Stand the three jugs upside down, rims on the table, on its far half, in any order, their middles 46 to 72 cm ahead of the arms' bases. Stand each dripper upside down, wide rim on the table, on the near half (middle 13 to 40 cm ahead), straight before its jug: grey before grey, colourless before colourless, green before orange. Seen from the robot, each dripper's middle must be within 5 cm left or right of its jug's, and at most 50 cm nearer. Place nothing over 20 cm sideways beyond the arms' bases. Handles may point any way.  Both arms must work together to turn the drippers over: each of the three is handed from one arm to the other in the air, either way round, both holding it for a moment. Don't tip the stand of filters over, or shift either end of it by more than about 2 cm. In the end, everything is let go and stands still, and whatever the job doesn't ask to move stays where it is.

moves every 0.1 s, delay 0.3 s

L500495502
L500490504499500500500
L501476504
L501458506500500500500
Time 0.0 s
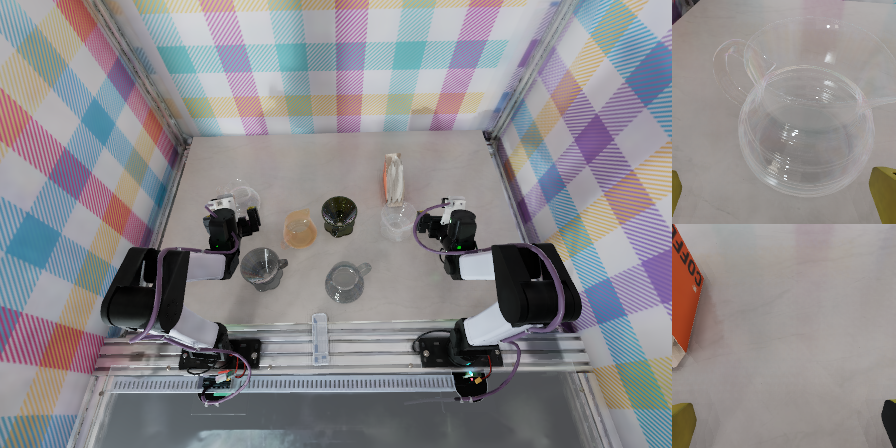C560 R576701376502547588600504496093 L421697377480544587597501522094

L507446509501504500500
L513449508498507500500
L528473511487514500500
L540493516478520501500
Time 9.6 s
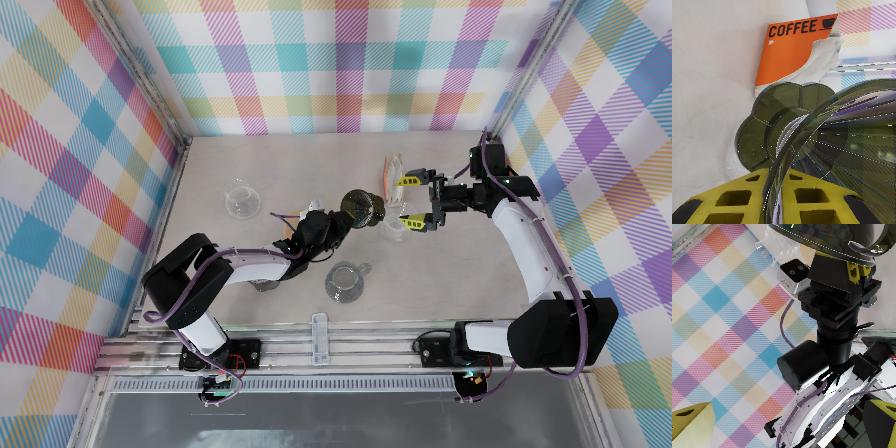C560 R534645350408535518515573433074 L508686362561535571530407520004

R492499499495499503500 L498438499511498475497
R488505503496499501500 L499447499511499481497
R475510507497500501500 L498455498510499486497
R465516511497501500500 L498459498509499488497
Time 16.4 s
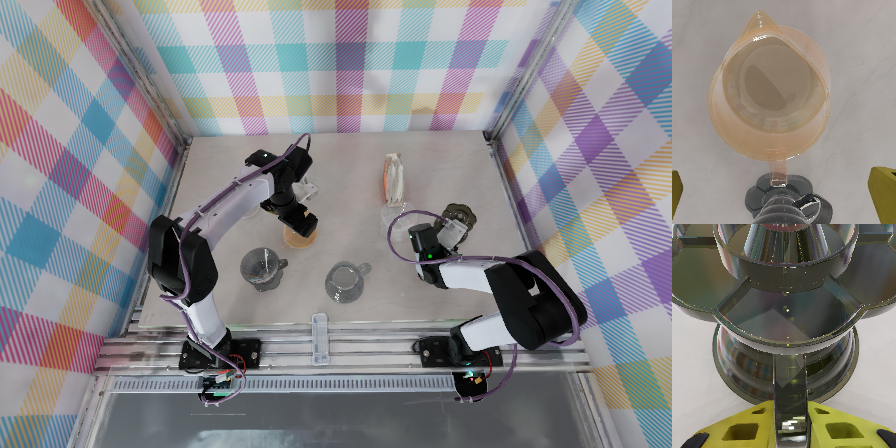C560 R579707358549556567579503439013 L469684359502600509580503440092

R504510490495499498490 L496501491495497501500
R504510490495499498490 L498500494497497501500
R504510490495500498490 L499500497
R504510490495500498490
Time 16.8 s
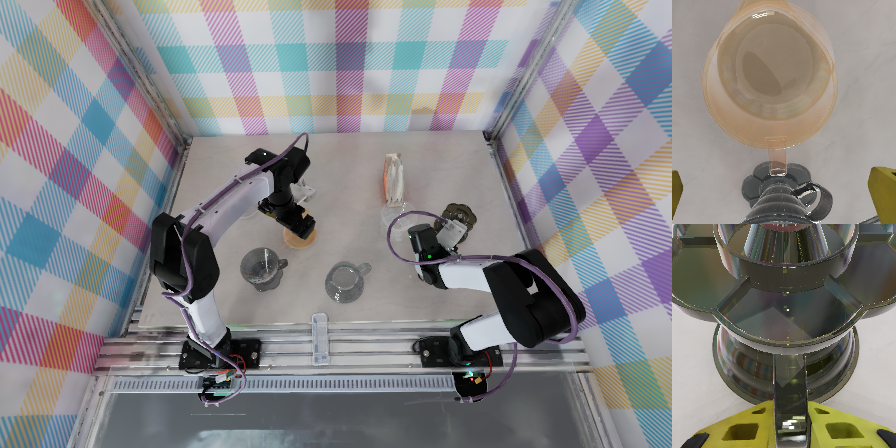C560 R579707358549555567579503439013 L467685356500600502582501442092

R504510490495500498490
R504509491495500498490
R504509491495500498490
R504509490494500498533 L501507503
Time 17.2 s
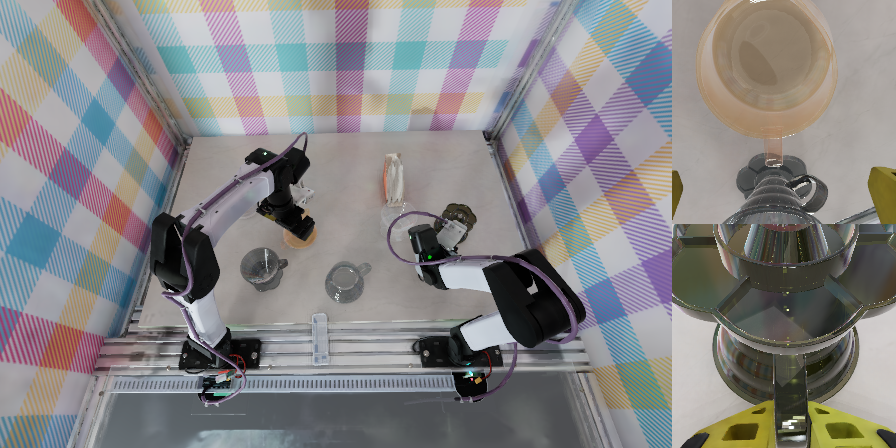C560 R579707358549555568580503440013 L466685355500600500583500444092

R503509491495500499533 L501514504
R502505492496501498525 L501527506502500500500
R500494500 L501538508
R495484498503503499500 L504536512
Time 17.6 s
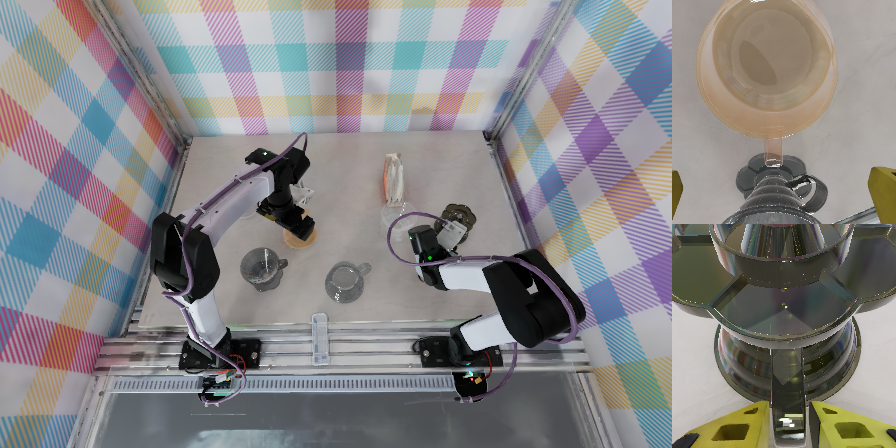C560 R579709356549557566580501440032 L466685355500600500583500444092

R491478494503503498500 L508527519503499499500
R486467488503503498500 L513515526504499498500
R486457484504503498500 L515507529504499498500
R489442488507504498500 L515502527505500498500
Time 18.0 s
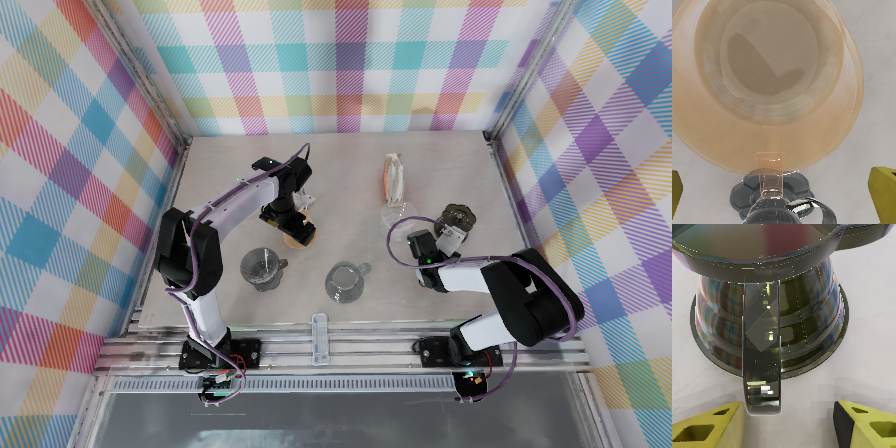C560 R579712353549560563580498440044 L466694355498600497583500444092

R494434490507504498500 L510502520504500498500
R502442494506505497500 L505503509
R506454496505505497500 L503503506
R509470498505504496500 L503502505
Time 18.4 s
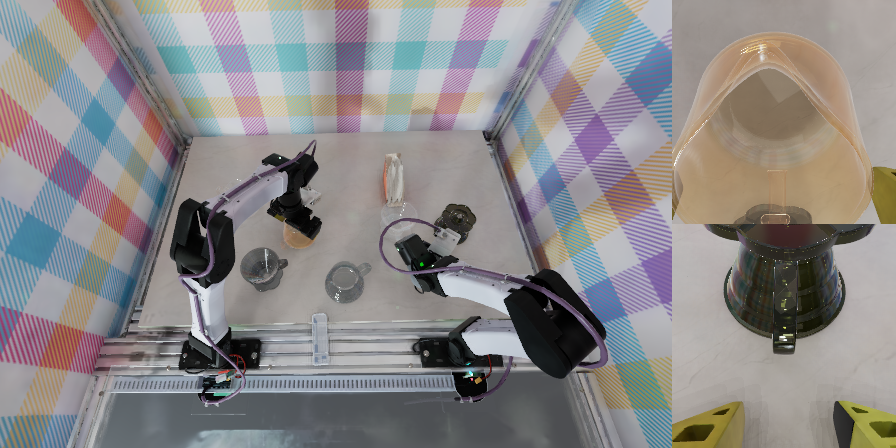C560 R572703347546562564582498443044 L470697362499600499583500445092

R507477501506503497500 L503501505
R503477506508503498500 L502501506
R502477508509503499500 L503501506
R501477509509503499500 L503501505503500499487
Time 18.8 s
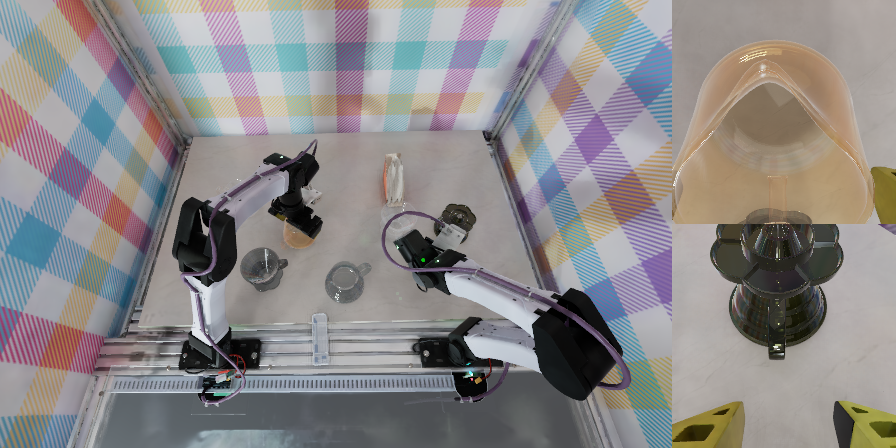C560 R572696344547563562581496442044 L470698363499600498583500445092

R501477509510502499500 L502501505502500499487
R500478509509502500500 L502501505502500499492
R500483507507502500500 L501501503
R500490505504501500500 L501501503
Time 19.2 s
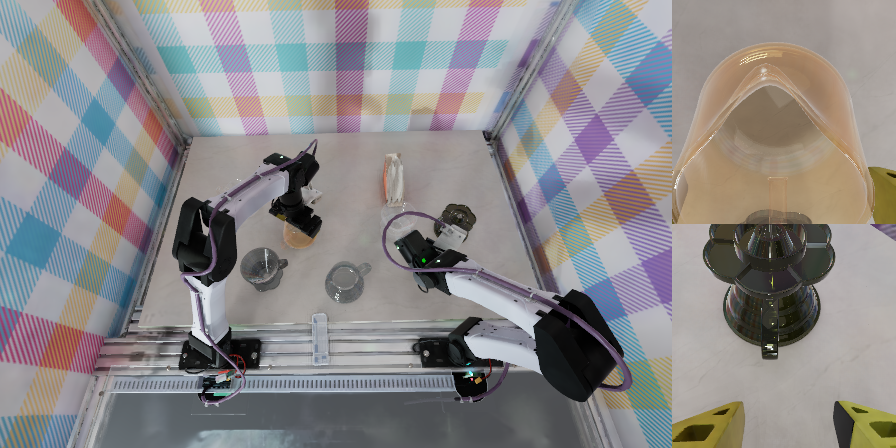C560 R573694344549561562581496441044 L471698363499600499583500445083

R500497502 L501501502
L501501502501500500460
L501501502
R500502499 L501501502
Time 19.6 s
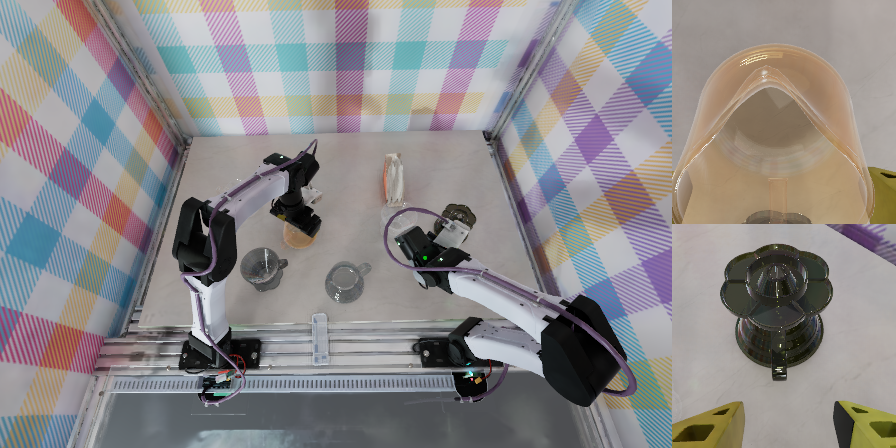C560 R573690346549557565580500440044 L471698363499600499583500445083

R500502499 L501501502
R500502499 L500501502
R500502499
R500502499
R500502499
R500502499
R500502499
R500502499
R500502499
R500502499
R500502499
hold
hold
R500502499
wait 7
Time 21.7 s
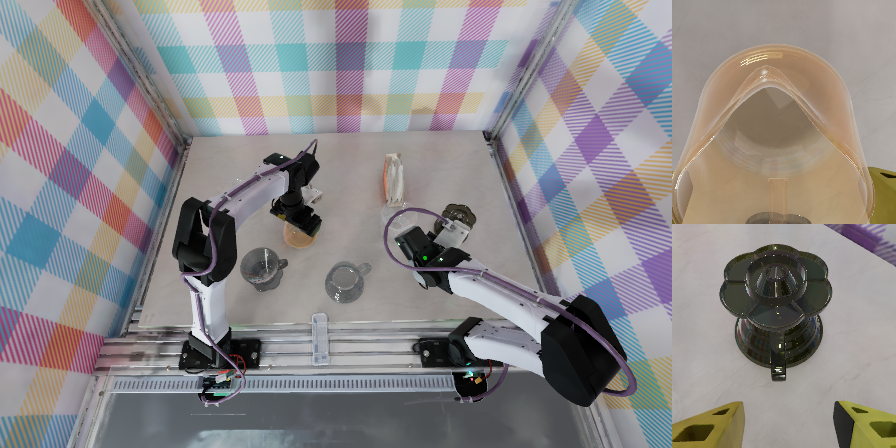C560 R573690346550557565580500440044 L471698363500600500583500445083

hold
R500493500499500499500 L499493499
R500485500 L499484498499500501490
R499468501 L501469499499499499490
R497452503500500501500 L503455500500498498490
R490452509503500508500 L508463501502493493490
R487463511504500514500 L512480500501488490490
R478488515503499523500 L521492506502481481490
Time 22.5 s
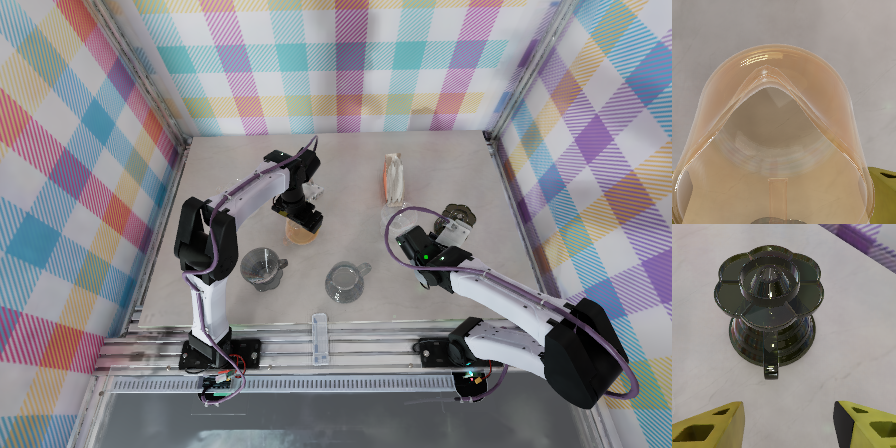C560 R573684345550558564580498440044 L473693368502600505584501445083

R470503520503499532500 L532492518507476473490
R459500530506499542529 L539486528510472466490
R448491542510498550529 L545474534512471460490
R441478548513495553515 L547458536513472456490
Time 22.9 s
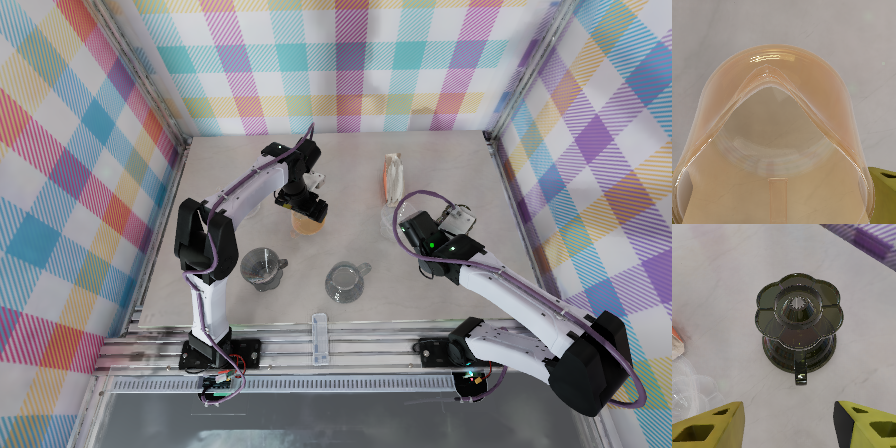C560 R569678348541563566580509441044 L477691371511599508589494455083

R437467552515493555500 L548446536514474453490
R438458550516490554500 L545438532512478451490
R440453548516488553500 L543431528511481450490
R444451543516485551500 L539422523510485449490
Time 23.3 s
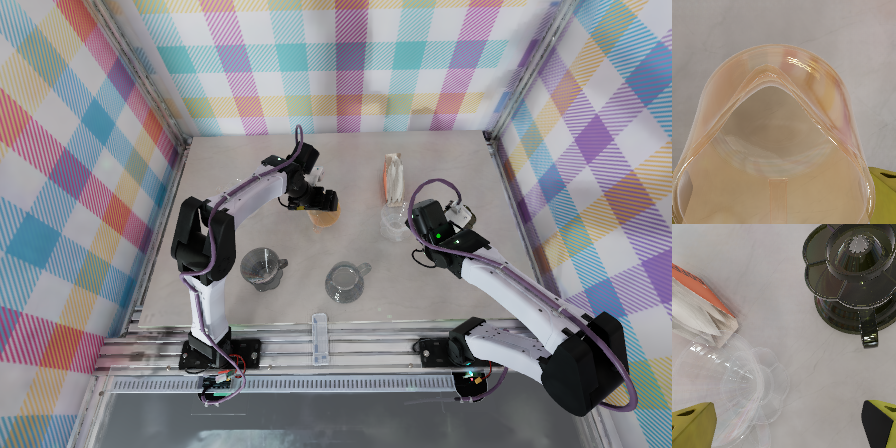C560 R557680356509572568568546443073 L489695381538589524592465485083

R446448540518482549500 L536415518510489449490
R451446534519479546500 L532408510510494449490
R455447527520477543500 L528403503510497449490
R463452516521474539500 L522400493509502451490
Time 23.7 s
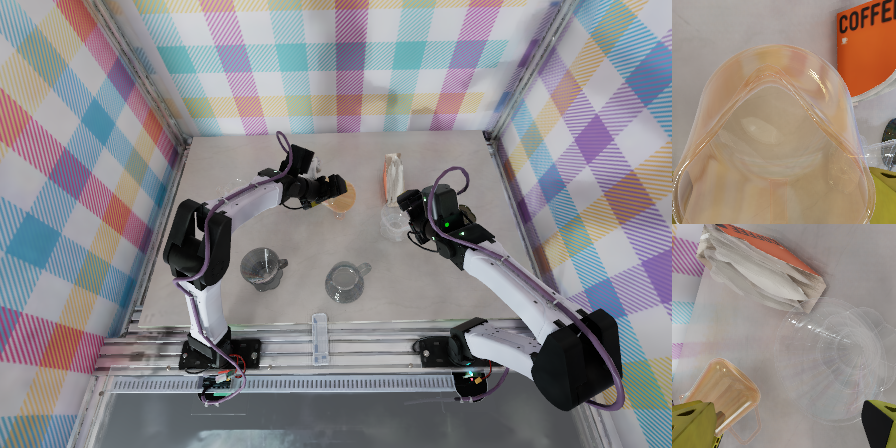C560 R546674364476564573547573451073 L497690386560572536577436501083

R468453508522472536500 L518398486509505452490
R475454496523469531500 L512401480509508457490
R480453487525467528500 L508406475510510462490
R486455477526467523500 L504415477511509470490
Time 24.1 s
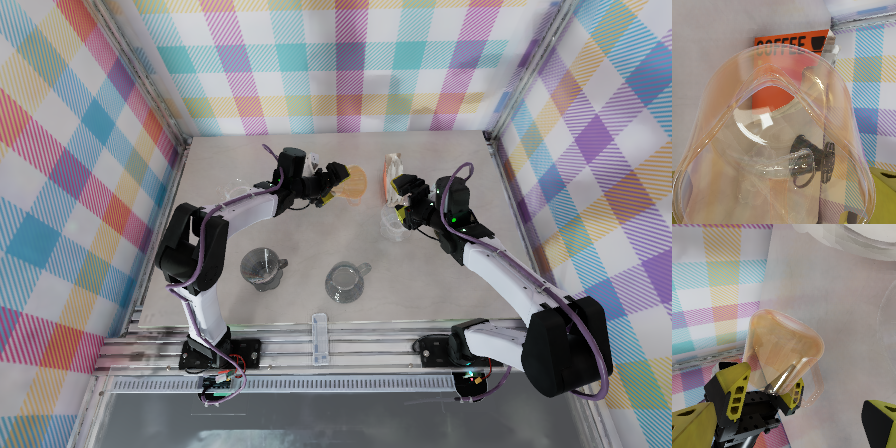C560 R536666371444540572522591466073 L504678388579544543545411509083

R490460470525467518500 L501423480513508477490
R491458472525471512500 L499434485513506484490
R491456477525475508500 L498444488513504489490
R486464492520484505500 L497452489512503492490
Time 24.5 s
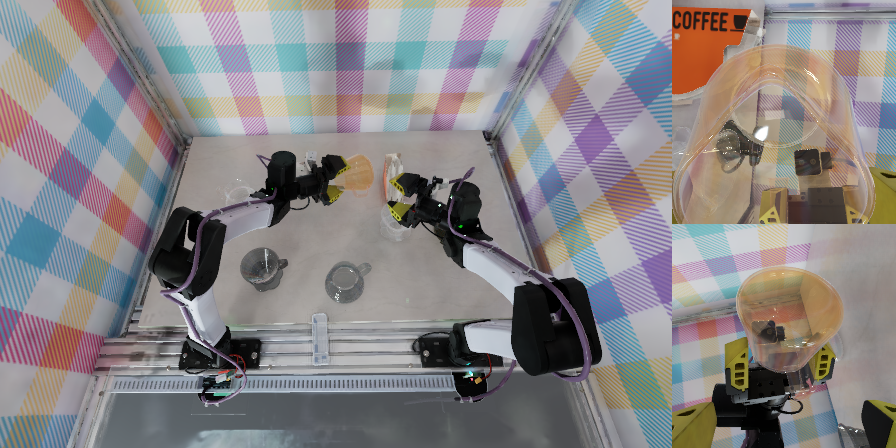C560 R533661368421514559503598481073 L507666385590519540517402510083

R483475507514493503500 L497456490511503493490
R471479518510497502500 L497458490511503494490
R460478523509498502500 L497458490511502494490
R458477522509499502500 L497462491511502495490
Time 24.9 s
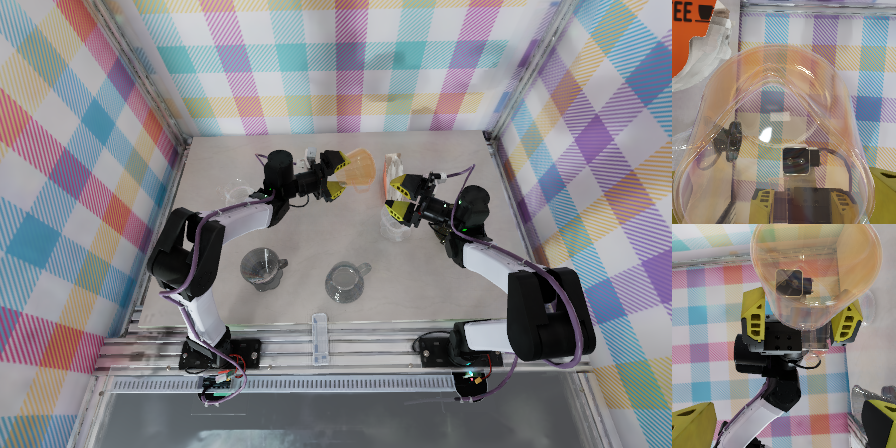C560 R530655364410499544497600495073 L507661384591512539510401509083

R462480520509501502500 L498471492509501496490
R476487515507502501500 L499486496505501498490
R486493512506502501500
R495494510506502501500 L500508501
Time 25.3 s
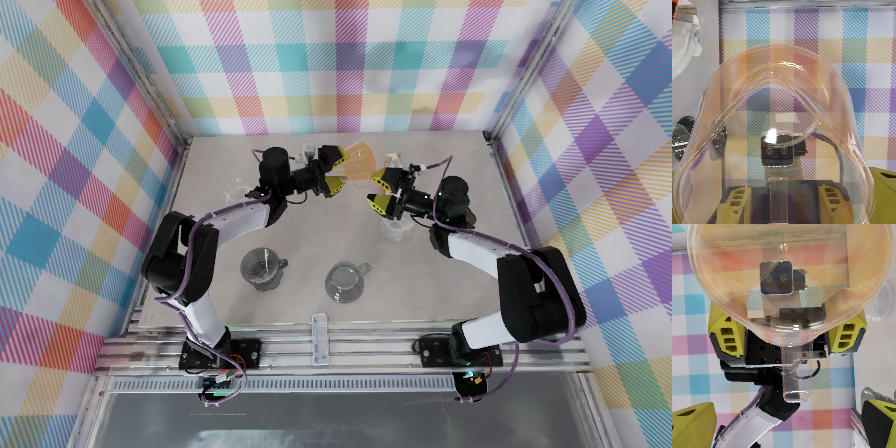C560 R516652367408498539496600497073 L507651382593504537504400499083

R498493510506501501500 L500508502497499502490
R498490508507501501460 L500508502
R498489507507500501460 L500507502
R498489507507500501460 L500507502
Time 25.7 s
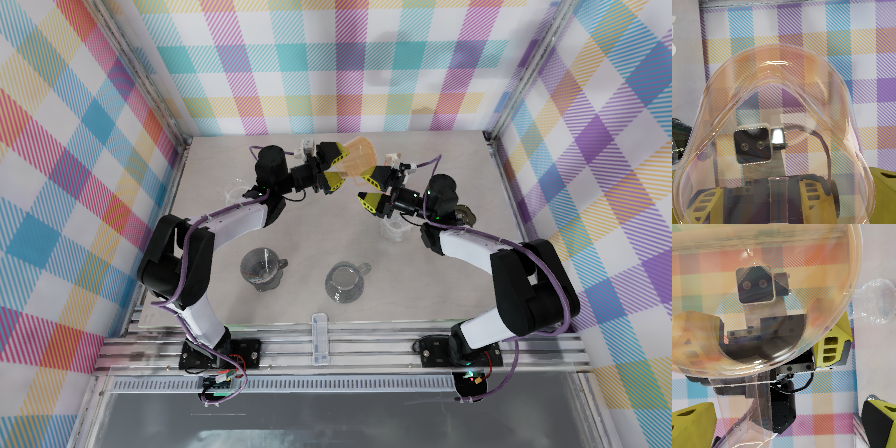C560 R514653368408498539497600496073 L507649381593502537503400497083

R498492507506500501466 L500501503
R498495506504500500475 L501499502
R499498504502500500487 L502498501
R500497503502501500487 L503496500
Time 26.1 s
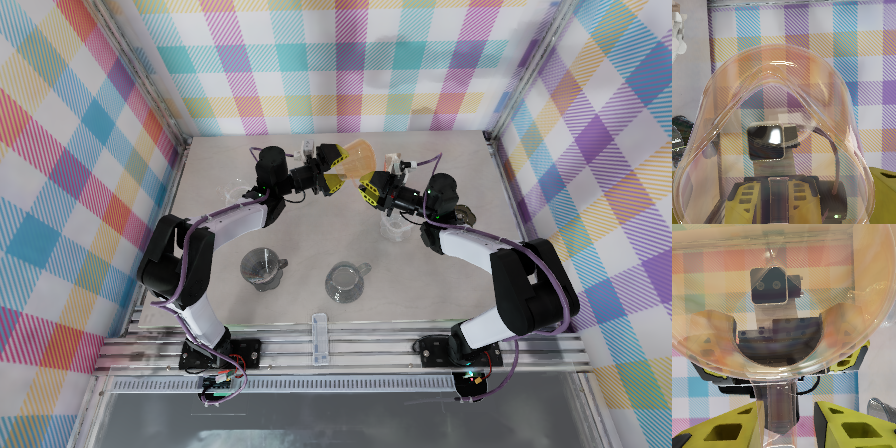C560 R513651368408496539496600500019 L506651381593504537505400499083

R500497502501501501487 L502497501
R501497502 L501496501
R501497502 L501497501
R501497502 L501497501
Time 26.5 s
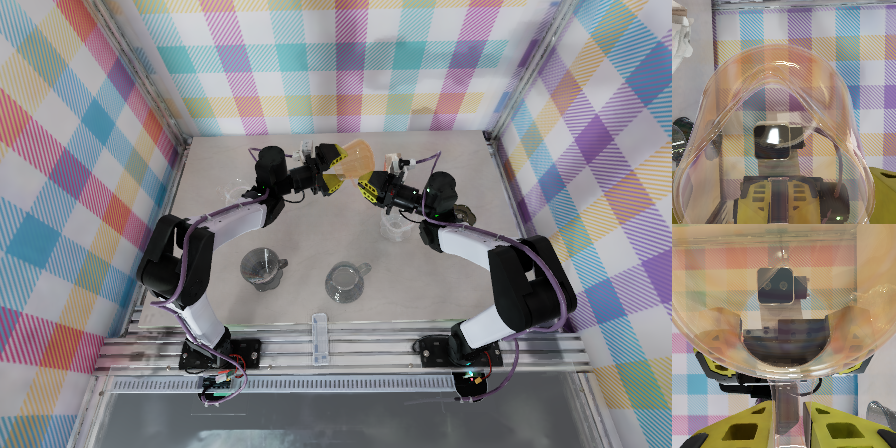C560 R513651369408496539496600501014 L506652382592505538505400500083

R501497502 L502496501
R501497502 L502497501
R501497502 L501496501
R501497501 L501497501
R501497501 L502497500
R501498501 L501497500
R501498501 L501498500
L501498500
hold
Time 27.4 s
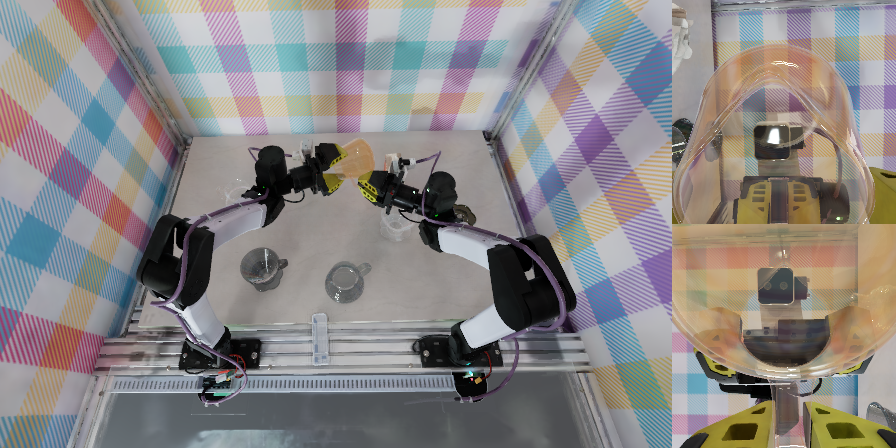C560 R513651369408495539496600502014 L506651382592505538506400500083

hold
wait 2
L500503499500501500514
L498506498499501500512
L490505493499502500511
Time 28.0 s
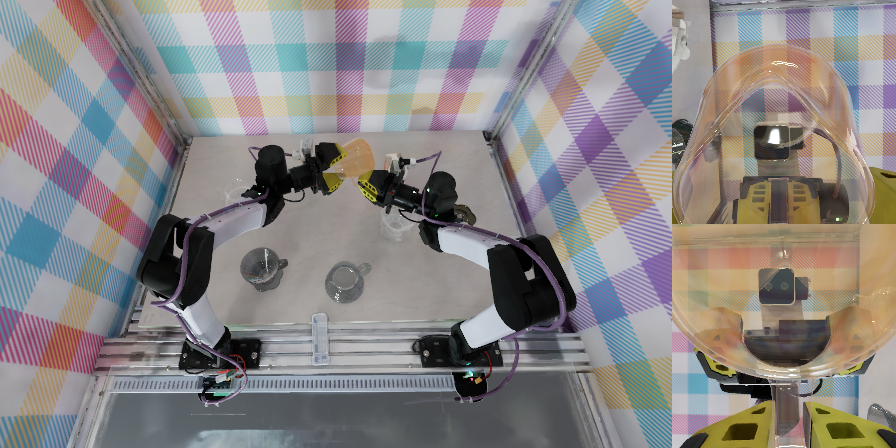C560 R513650369408495539496600503014 L506651382592505538505400499083

R499501498 L481510488497503502500
R499501499501499498490 L467515482495502503500
R499501500 L456519476494501505500
R502501510503502496490 L467517482495498507500
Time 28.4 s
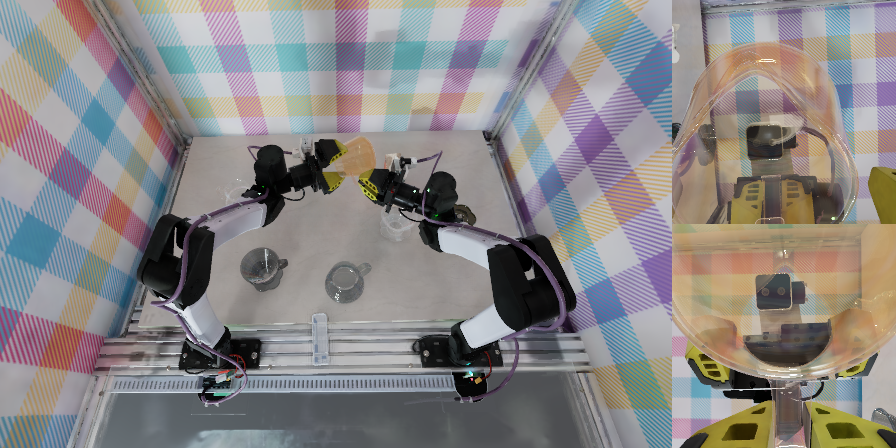C560 R513650370409494541494600502014 L506649382592502538503400496093

R505498519505505495490 L486514488497497510500
R513501539509512488490 L508531488496498517500
R521504555512517482490 L519547487494498524500
R533505571514522474490 L524555481494499530500
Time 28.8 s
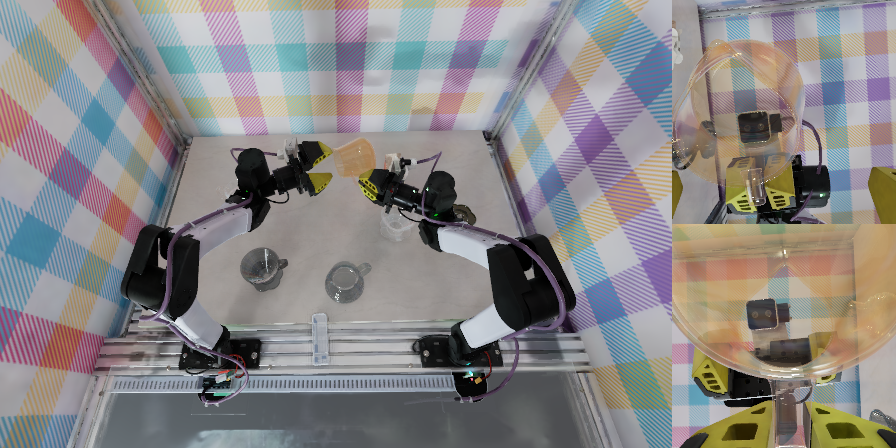C560 R513651372410497543496600499014 L496646379592499539503400492093

R541507578514524468490 L522559478496499535500
R550508576513523461490 L516565472497501539500
R556510571511521457490 L510568466498503542500
R562519561508518453490 L502569460499506544500
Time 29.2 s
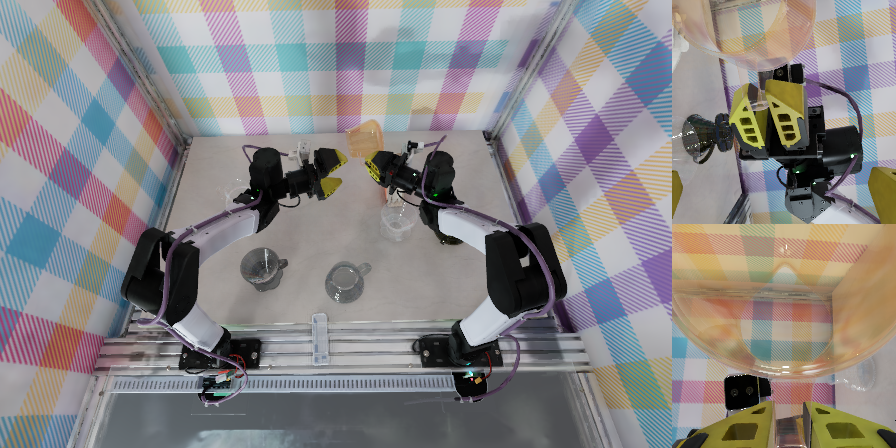C560 R520652390420506559512599506014 L506649375592511537516402487093

R565527554504516451490 L497569455501508546500
R569542544500512449490 L489566449502512548500
R572550539496509447490 L482564444503515549500
R576559530492505447490 L473560441504519550500
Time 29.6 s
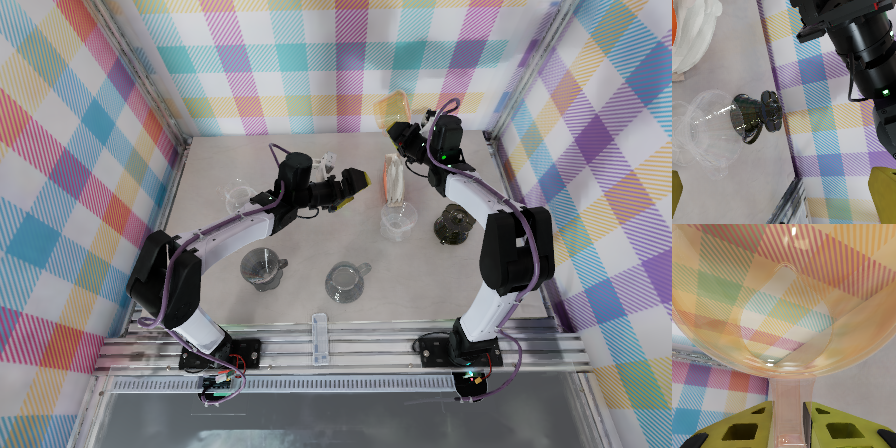C560 R540653417448528581554584506014 L517661365586538533546414478093

R578562524489502447490 L465558438505521551500
R576557514486498449490 L456553436506525552500
R573550509485496452490 L448548434506528553500
R556538504487493461490 L439541435506531553500
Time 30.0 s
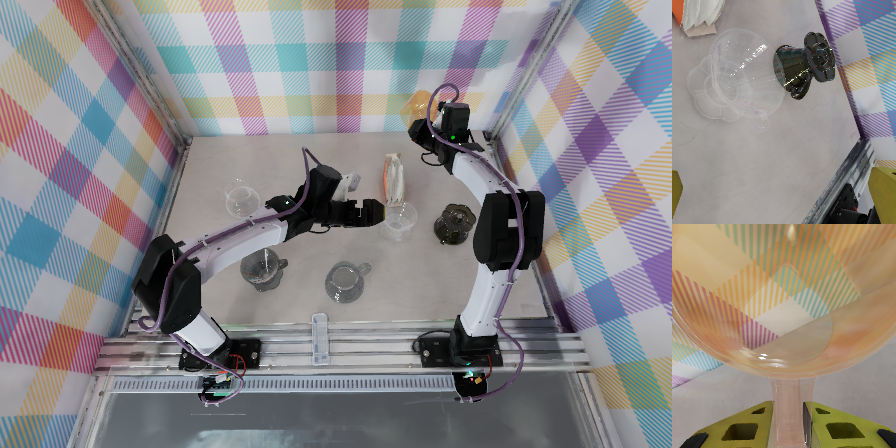C560 R563670430478553582587548492014 L521670351573563525567438460093

R541530503491492470490 L432535436506533554500
R520531502494491482490 L428529441505533551500
R506534504498492490490 L426523445504533549500
R499540504500493496490 L430521456501526541500
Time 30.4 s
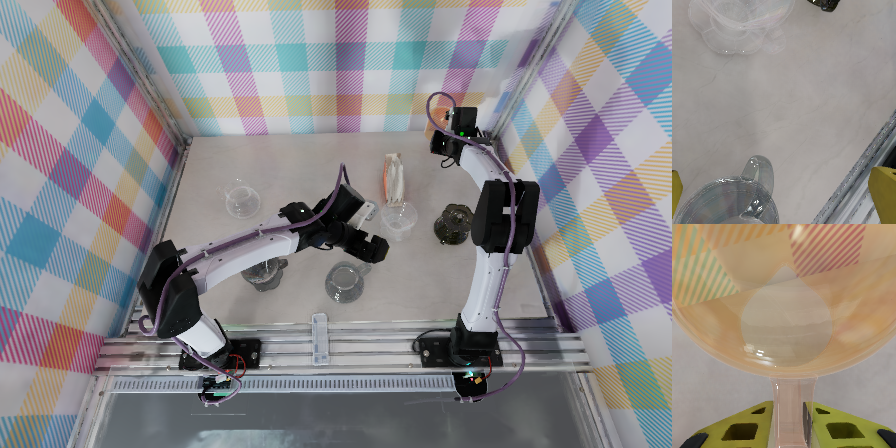C560 R584686432503569573599508488014 L518677334552584517569470434093

R497545504502495498490 L435518465498520535500
R497543502502495499490 L444516475496512527500
R497536502503496500490 L451513482496507522500
R497518505504496500490 L457510484495504518500
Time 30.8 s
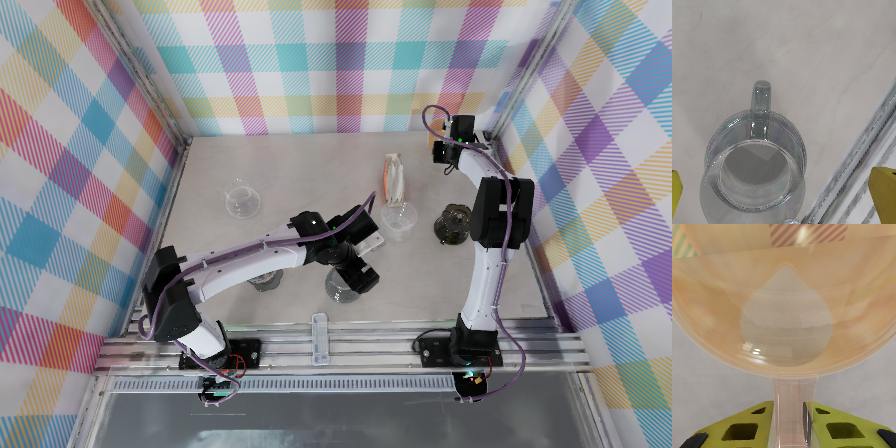C560 R586698432506572569600500491014 L511680323532594513554494416093

R497511503503496500490 L459510484495503517500
R496509501501496501490 L460510484495503517500
R496509500500496501490 L460509484495502517500
R496509500500496501490 L459510484495502517500
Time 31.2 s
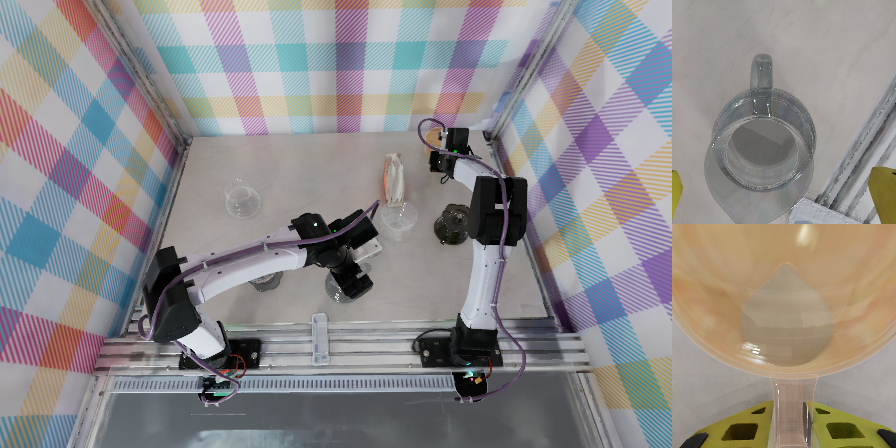C560 R586705432506571570600499492014 L509681322528595513551497414093

R496509500500496501490 L461509485495502516500
R497509499500497501490 L465510485494502514500
R497508498 L470512486494501513500
R497508497 L475513488494500512500
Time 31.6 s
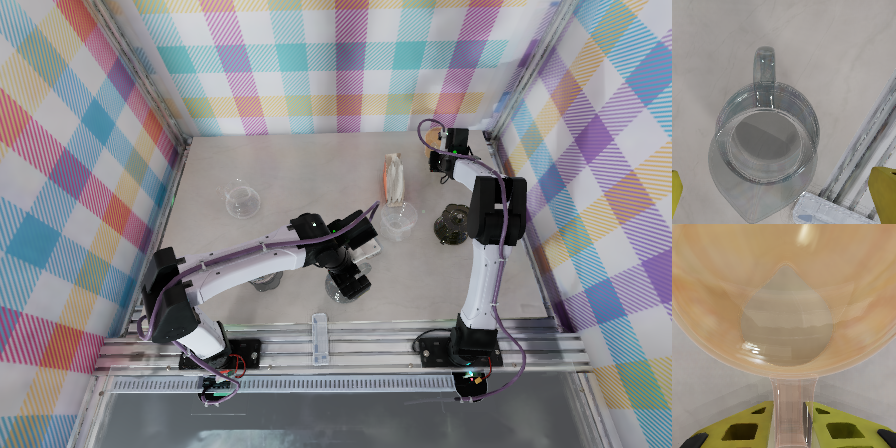C560 R586705433506570571600499492014 L507680322526596514550499413093

R497507496498498501490 L480511491495499510500
R498507496497499501490 L486507494496499507500
R498507496497499501490 L491506496497499505500
R498507496497499501490 L495504497498500503500
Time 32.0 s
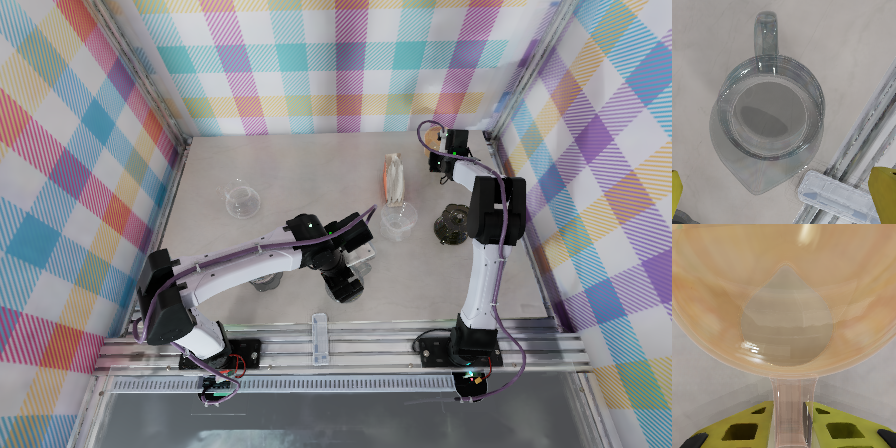C560 R586705434505569573600499494014 L501681320519597511549500413093

R498507496497500501490 L498503498
R499507496 L500503500
R499507496 L501502500
R499507496 L502502500
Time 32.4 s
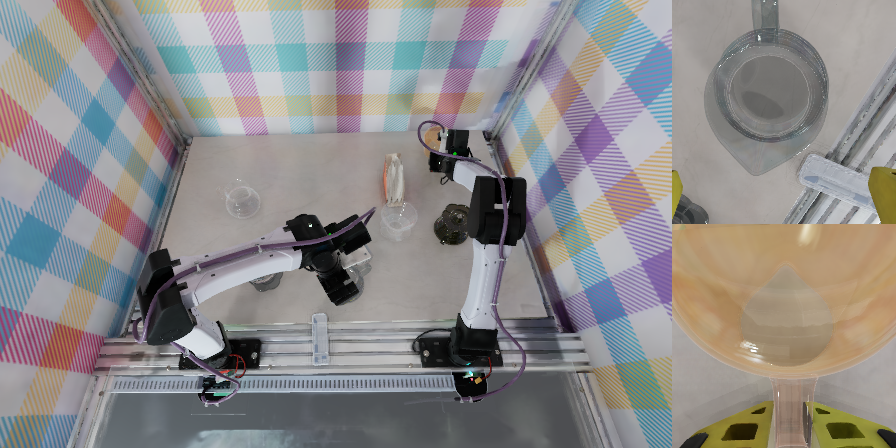C560 R586705434505569573600499494014 L499682318515598509549500413093

R499507496 L502502500
R499506496 L502502501
R499506496 L501502501
R499506496 L502502500
R499506496 L502501500
R499506496 L502501500
R499506496
R499506496
R499506497
R499505497
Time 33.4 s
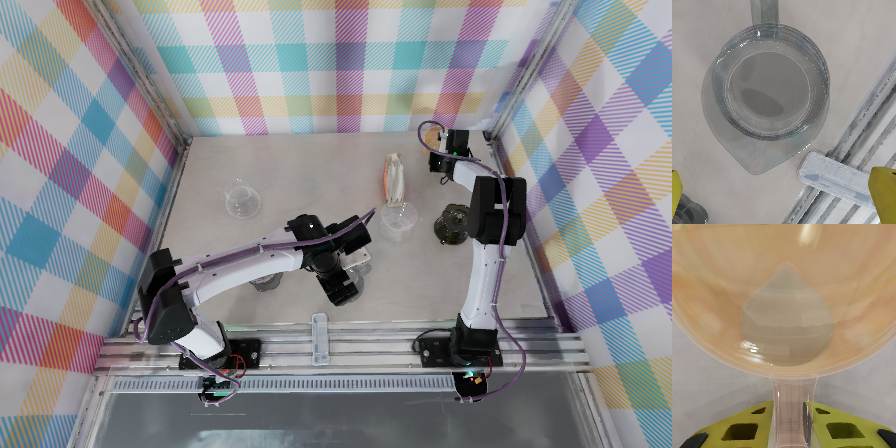C560 R586705434505569573600499494014 L499683318515599509549500413093

R499505497498500500533 L501506502
R499505497498500500533 L502513503501500499500
R500505493497500500525 L500526504500501499500
R502489497503501499500 L502534506501502498500
R501474487503501499500 L510527511502502496500
R500463475 L519516516503501494500
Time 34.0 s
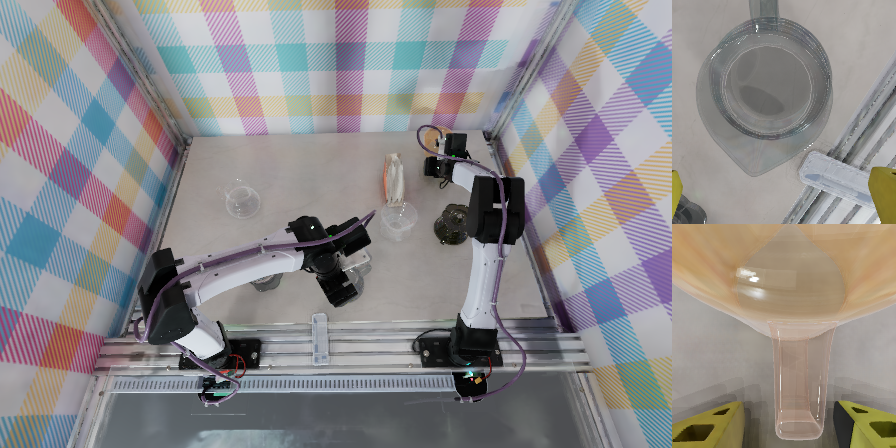C560 R585711430503574567600500495045 L498685318513599508548500413093

R500438475504501499500 L528505519503500493500
R501415484507501499500 L530500519502500495500
R502407500512501499500 L526497516502500496500
R503404509515501498500 L521494513502500495500
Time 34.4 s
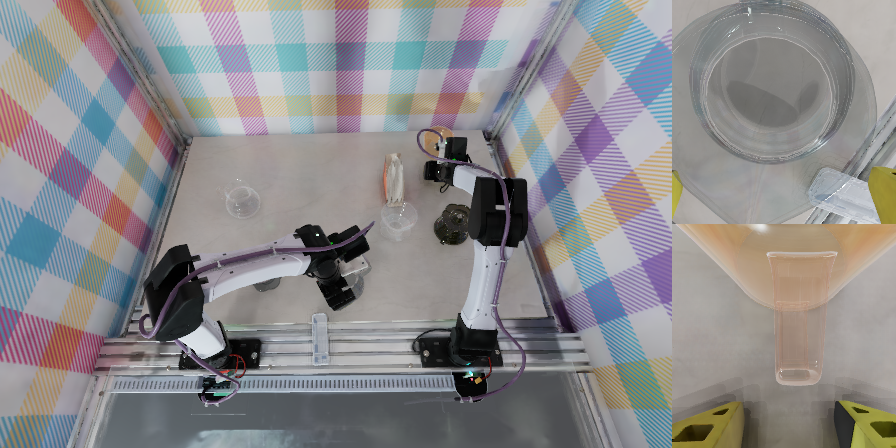C560 R585712424503576564600500495045 L498695319511599507547501412093

R503419515516501498500 L512494509502500496500
R503432517516501498500 L510494507502500496500
R503440517516501498500 L510493507502500496490
R503441518517501498500 L510492507502499496490
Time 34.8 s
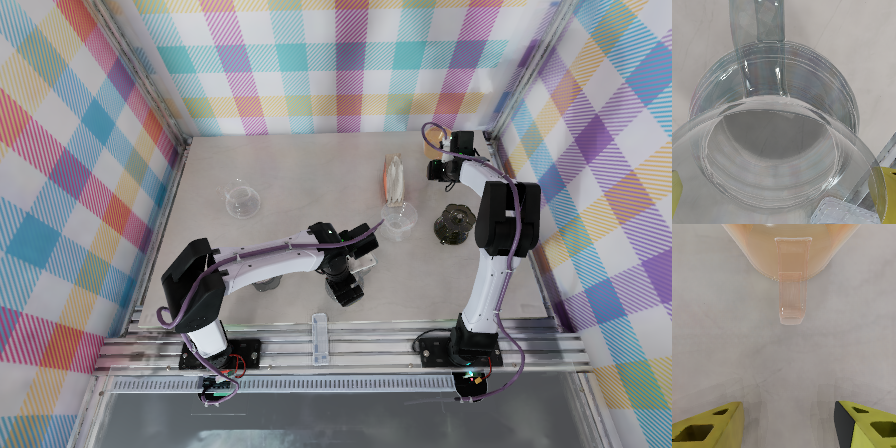C560 R584701418503580560600500495045 L502697321511599507547501412093

R503440520518501498500 L510492507502499496494
R504439520518501498500 L510492507502499496500
R504439520518501498500 L508493506502499496500
R503441520518501498500 L505496504501500497500
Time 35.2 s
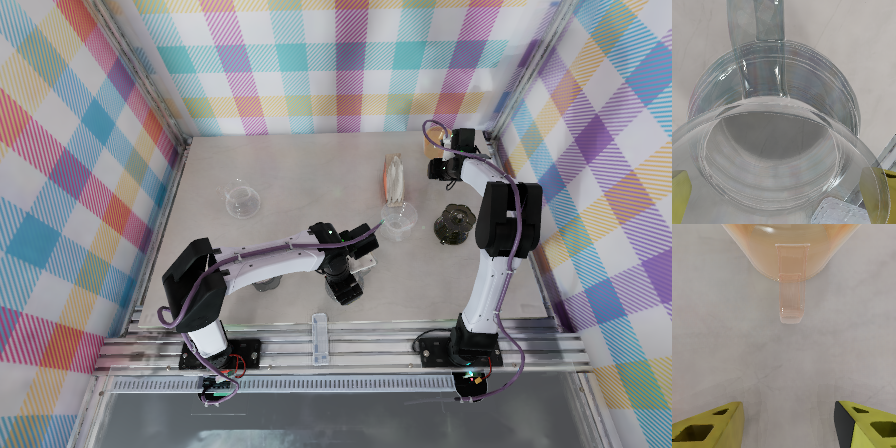C560 R584701417503581559600500495045 L503697322511599507547501412084

R503448518516501498500 L502498503
R503464514512501498500 L501498502
R503484509506501499500 L501498501500500499487
R502500503 L501499499500500499487
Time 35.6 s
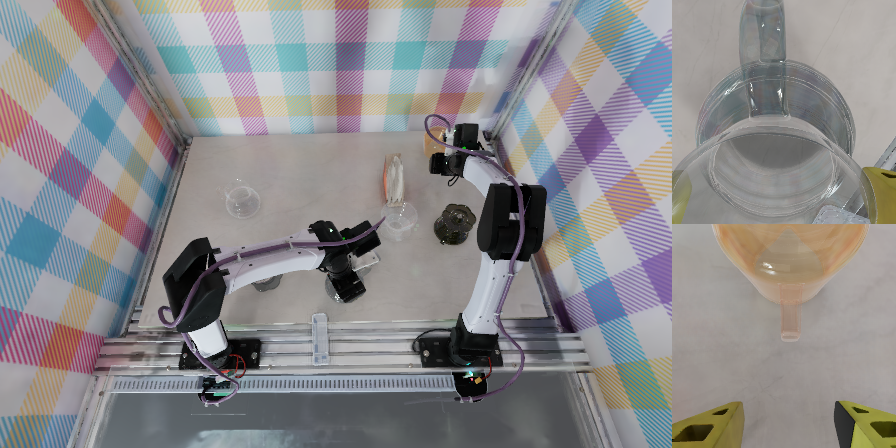C560 R584690420503575567600500495045 L505696323514599509547501412084

R502507500 L501499499500500500493
R501507499
R501507499
R501507499
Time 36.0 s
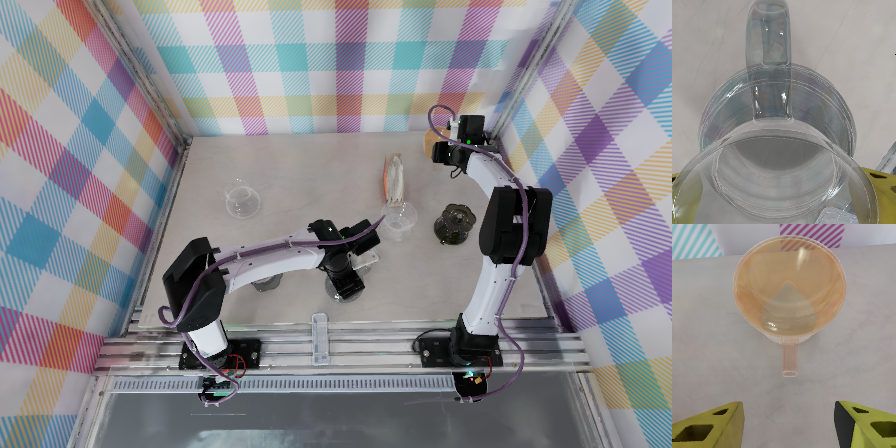C560 R584684422503570571600500495045 L505696324514599509547501412073

R501507499 L500499499500500500460
R500507499 L500499499500500500460
R500507500 L500499499500500500460
R500506500
R500506500
